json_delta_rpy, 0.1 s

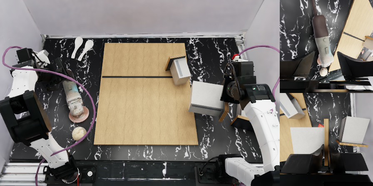R 260 -311 191, 59 -14 -80, -20 -98 2, 13. L 374 376 108, 53 -26 -81, 27 -85 45, 86. Camera -185 28 953, 51 0 -86, 0 -100 0

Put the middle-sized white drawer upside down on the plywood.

{"right": {"position": {"x": -0.3, "y": 4.7, "z": -0.8}, "rotation": {"roll": -0.2, "pitch": 0.0, "yaw": 2.2}, "grip": 0.00}, "left": {"position": {"x": -0.4, "y": 0.6, "z": -2.8}, "rotation": {"roll": 0.0, "pitch": 0.3, "yaw": 0.3}}}
